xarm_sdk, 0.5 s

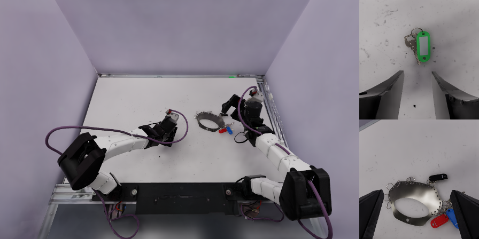R 370 -261 165, 91 2 -41, -16 -90 -40, 92. L 253 74 54, 52 -20 -83, -37 -93 -1, 40. Camera -110 11 854, 52 -1 -86, -1 -100 0
right.set_servo_cartesian([370.0, -260.8, 164.6, -135.5, -55.1, -48.7])
right.set_gripper_position(844)
left.set_servo_cartesian([253.5, 74.0, 54.1, -179.3, -34.0, -22.2])
left.set_gripper_position(368)

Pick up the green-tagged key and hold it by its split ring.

left.set_servo_cartesian([265.3, 62.2, 36.3, -179.3, -33.9, -20.7])
left.set_gripper_position(415)
